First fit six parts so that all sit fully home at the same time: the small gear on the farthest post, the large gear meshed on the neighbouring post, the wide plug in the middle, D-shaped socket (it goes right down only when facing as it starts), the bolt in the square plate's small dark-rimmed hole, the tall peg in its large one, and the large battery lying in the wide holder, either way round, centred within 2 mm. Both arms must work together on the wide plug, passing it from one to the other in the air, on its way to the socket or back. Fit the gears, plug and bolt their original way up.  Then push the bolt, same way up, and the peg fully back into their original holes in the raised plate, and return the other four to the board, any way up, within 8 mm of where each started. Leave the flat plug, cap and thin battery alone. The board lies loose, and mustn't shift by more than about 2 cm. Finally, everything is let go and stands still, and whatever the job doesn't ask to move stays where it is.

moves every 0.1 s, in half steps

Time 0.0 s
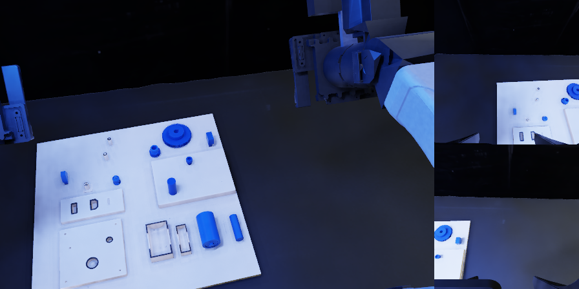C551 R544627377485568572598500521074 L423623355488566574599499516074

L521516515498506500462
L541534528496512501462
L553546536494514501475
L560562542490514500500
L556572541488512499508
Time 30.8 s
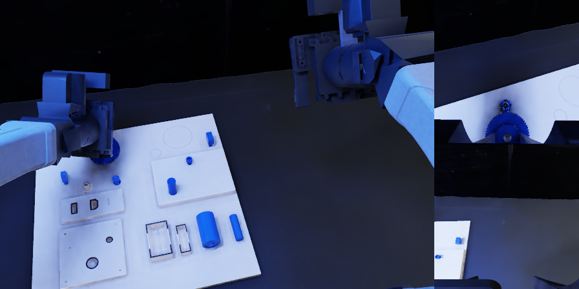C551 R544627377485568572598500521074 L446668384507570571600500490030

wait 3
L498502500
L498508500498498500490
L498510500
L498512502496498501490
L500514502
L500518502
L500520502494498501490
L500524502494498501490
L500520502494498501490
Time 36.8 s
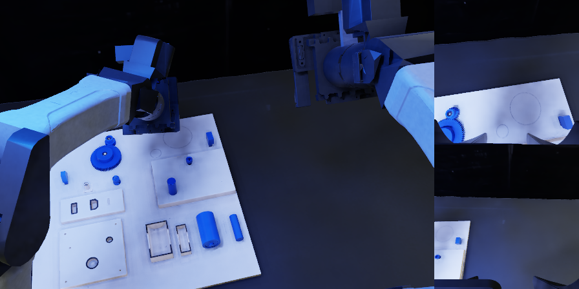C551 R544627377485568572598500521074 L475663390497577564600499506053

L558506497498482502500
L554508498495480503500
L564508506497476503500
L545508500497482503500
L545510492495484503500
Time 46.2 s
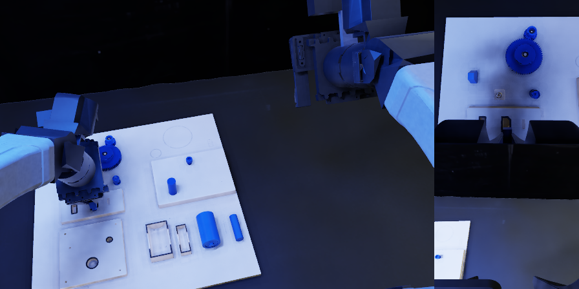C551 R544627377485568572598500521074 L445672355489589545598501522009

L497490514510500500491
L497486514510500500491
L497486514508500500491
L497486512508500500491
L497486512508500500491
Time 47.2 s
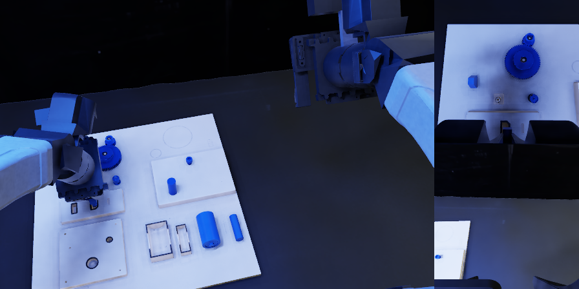C551 R544627377485568572598500521074 L445671357490587549598500521009

L498496500
hold
hold
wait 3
L500504498
L498508498498498500491
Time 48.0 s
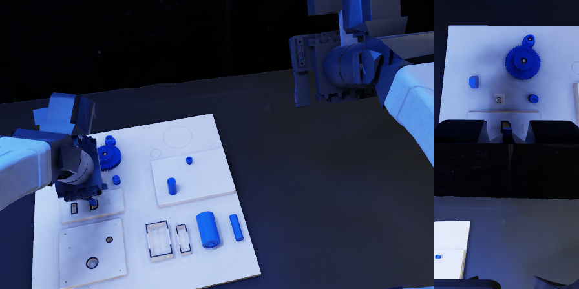C551 R544627377485568572598500521074 L445671356489586549598500521009

L498510500496500501491
L498512502
L500514502
L500516502494500501491
L500520502494500501491
L500522502492500500491
L500516502494498501491
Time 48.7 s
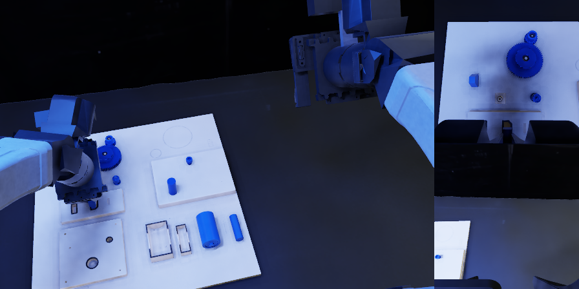C551 R544627377485568572598500521074 L444672356489587547598501521009

L499512504
L499510506
L497508505
L496510507
L496508509
L500508510
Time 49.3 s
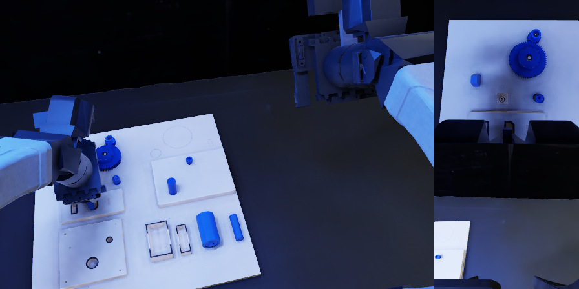C551 R544627377485568572598500521074 L444673356489588547597501522009

L502508511
L502506511
L502506511
L502506511
L504506511
L502508509
L502506502
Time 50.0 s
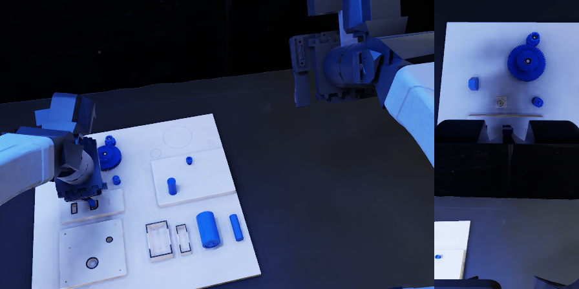C551 R544627377485568572598500521074 L444673357489588546598501522009

L500504500
L500496500
L500496500
L500496500
L500496500
L500496500
L500496500
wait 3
L502498500512500501491
L502500498522502503491
L503502497532502505491
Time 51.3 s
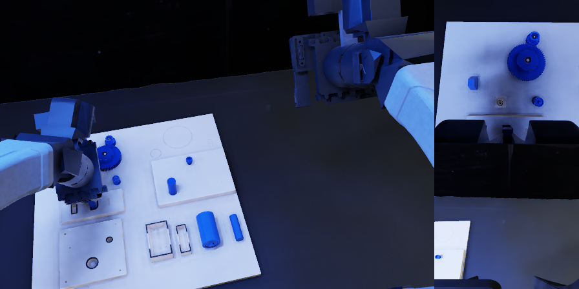C551 R544627377485568572598500521074 L444674357489587548598500522009

L500504498537500508491
L500506498527500508491
L500510500515500505491
L500512502505500503491
L498512502
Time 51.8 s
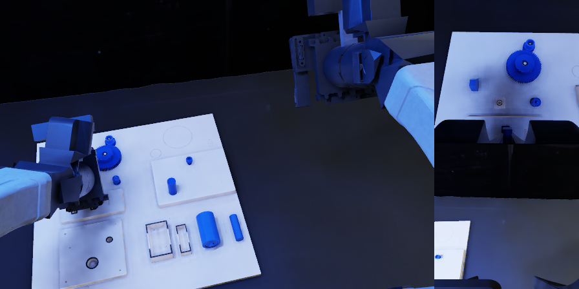C551 R544627377485568572598500521074 L444674357488578561598498522009

L498512500
L498514498
L498514498
L498512498
L498512498
L498508500
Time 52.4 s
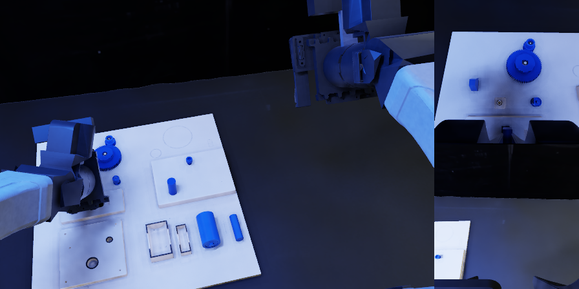C551 R544627377485568572598500521074 L444675357487578562598499522009

L498506500
L498504500
hold
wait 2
L500498500500500500520
L500494500500500500520
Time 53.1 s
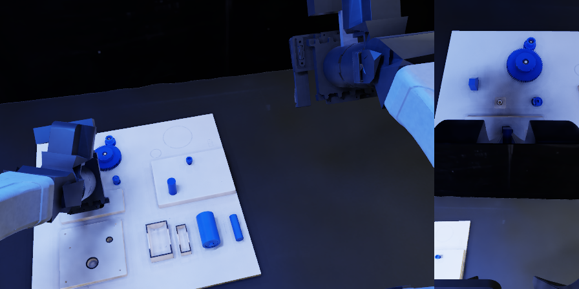C551 R544627377485568572598500521074 L444675357487578562598500522020

L500482500500500500519
L500472498
L500460498
L502446498
L513420505500506498500
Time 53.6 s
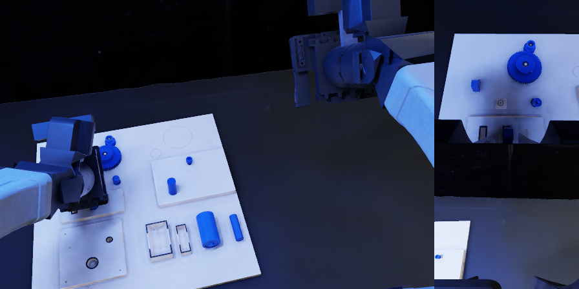C551 R544627377485568572598500521074 L444672357486578562598500522030

L525406508498510498500
L550420515496520499500
L570444518492530500500
L559476503488526499500
L561498503484530500500
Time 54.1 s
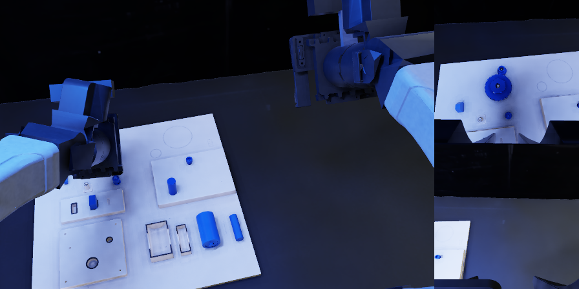C551 R544627377485568572598500521074 L454659364494575565600500509030

L564506506484532500500
L563502512486530499500
L576494519490534498500
L579492522490536498500
L569492520490532498500
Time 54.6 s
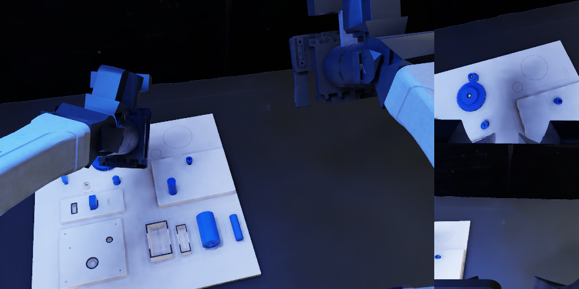C551 R544627377485568572598500521074 L466660370504578562600502491030

L573494520490536498500
L576494519488538499500
L568494515488534499500
L574502516488536499500
L573508512488536499500
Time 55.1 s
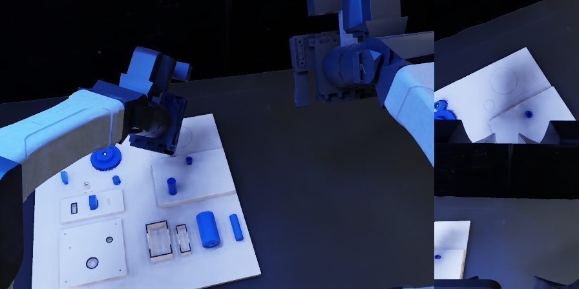C551 R544627377485568572598500521074 L479660377515580559596503471030

L563512510488532499500
L551526503488526499500
L534534495490520498500
L524538495490514498500
L523534497493512496500
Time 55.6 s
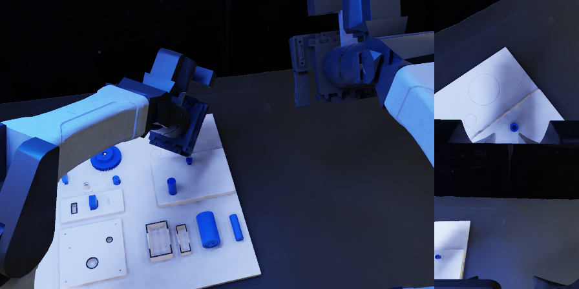C551 R544627377485568572598500521074 L486667379521582553592503460030

L523528499495510495500
L521522498497508495500
L517518496497506495500
L514520493497506495500
L510524490497506497500
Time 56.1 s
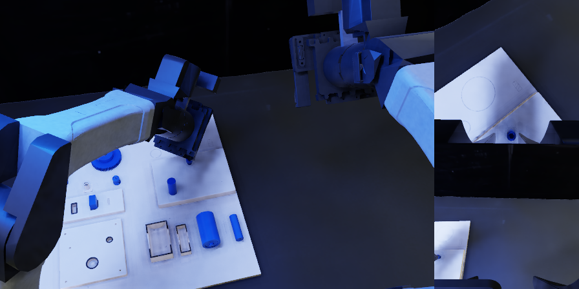C551 R544627377485568572598500521074 L488670380522582553591502458030

L508526490495504497500
L508524490495504497500
L508520490495504497500
L508514490495504497500
L508510490495504497500
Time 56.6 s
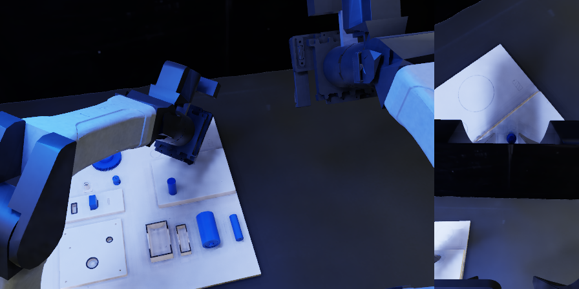C551 R544627377485568572598500521074 L488673380522582553591503458030

L508508490495504497500
L508508490495504497500
L507508489495504497500
L507508489495504497500
L504508491
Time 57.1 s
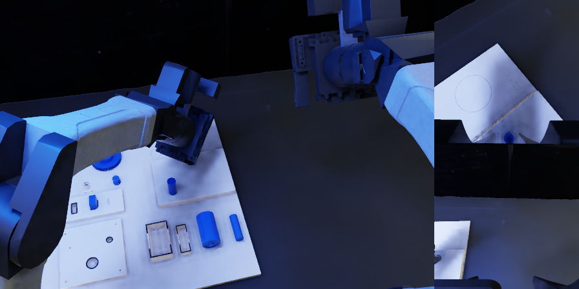C551 R544627377485568572598500521074 L488673380524582552590501457030

L504506493
L501502496
hold
hold
hold
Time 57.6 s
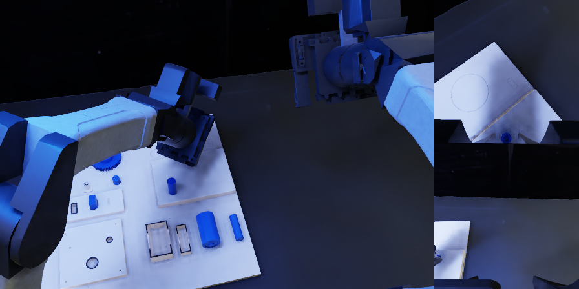C551 R544627377485568572598500521074 L489674379525582551590500456030

L498500500500500502469
L498500500500500502470
L498500500500498502483
L498500498498498500490
L498500498500498500490
L498500498498498500490
L500492498
L500486498500500500490
L500480500
L500472500
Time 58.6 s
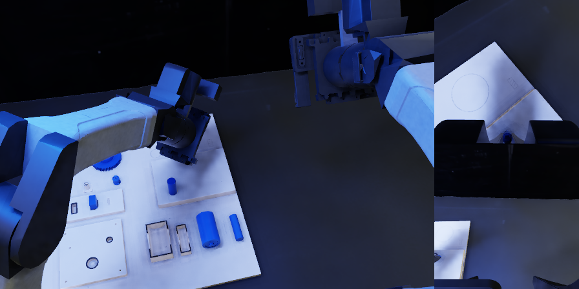C551 R544627377485568572598500521074 L489674379525582551590500456010

L500466498
L500462498
L500458498
L500454498
L500450498
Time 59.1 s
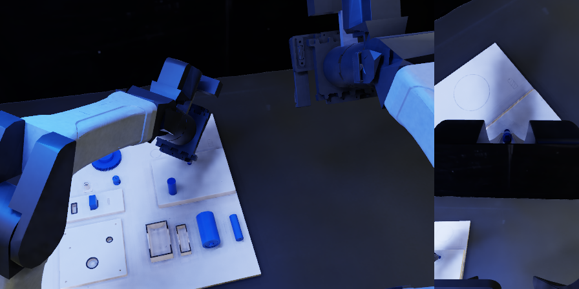C551 R544627377485568572598500521074 L489672379524583550590500456010

L500446498
L487410487500498498490
L471374475500494498490
L455376455498492500490
L447394445498490498490
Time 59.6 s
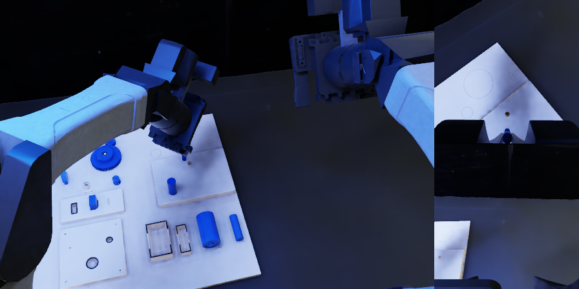C551 R544627377485568572598500521074 L486659375523585548590500456010

L434432436494486501490
L446470449491488502490
L446492441489488504490
L444494438489488504490
L432486428491486502490
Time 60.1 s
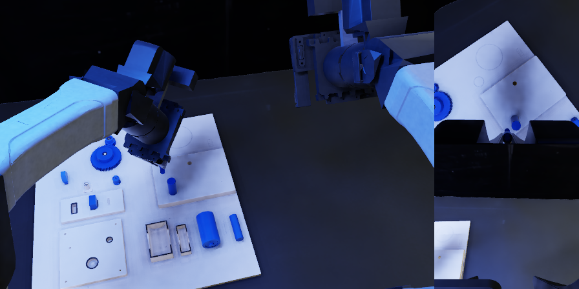C551 R544627377485568572598500521074 L478656364519588543592500460010

L447474453498486500490
L448474456500486500490
L449480452498488502490
L436488437493486503490
L447486451496488501490
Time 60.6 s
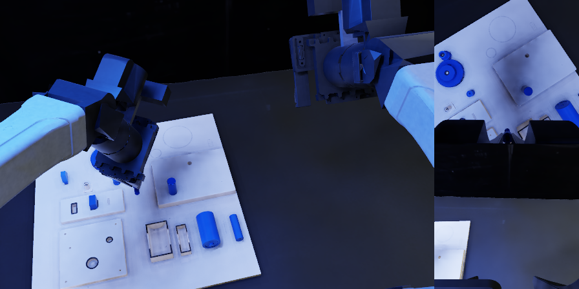C551 R544627377485568572598500521074 L468655353515591538594499466010

L449494452498488502490
L452506450498490502490
L446516441495488503490
L458506460500490502490
L472514479502494500490
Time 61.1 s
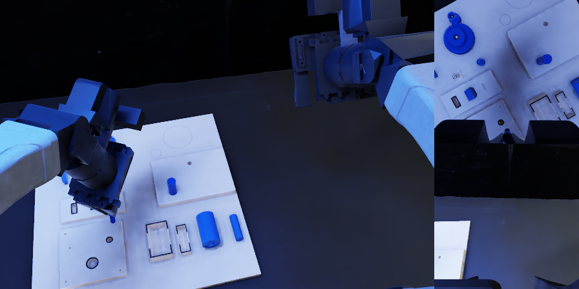C551 R544627377485568572598500521074 L458659341510594533596499472010

L483522494506496499490
L484530498506496499490
L487526505511496498490
L492514517515496497490
L493508521515498495490
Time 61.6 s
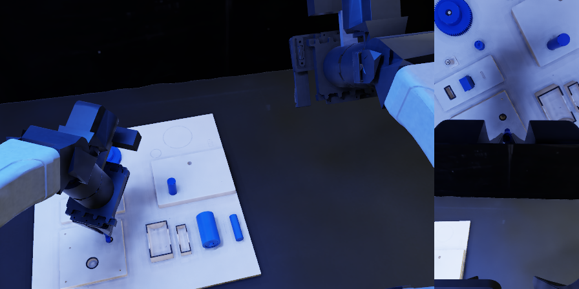C551 R544627377485568572598500521074 L456667336508596528596499474010

L495502523515498497490
L495502521515498497490
L498500520515498497490
L496500518513498497490
L498498520513498497490
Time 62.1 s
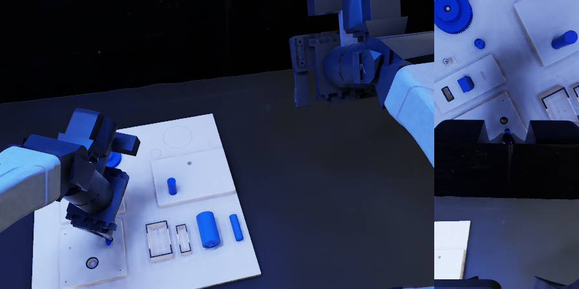C551 R544627377485568572598500521074 L455670336508595529597500474010

L497496522513498497490
L498496520513498497490
L498496518511498498490
L498494516511498498490
L498492516511498498490
